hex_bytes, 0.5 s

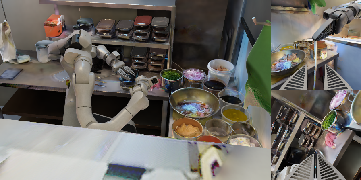R 66 951 1509, 13 36 92, 41 83 -38, 3. L -28 999 1616, 67 22 -71, -74 5 -68, 39. Camera 1219, 0 56 83, 100 0 0

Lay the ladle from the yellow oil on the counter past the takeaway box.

7F98067FC800800800FFF7F88037FD8017FE7FFAB6
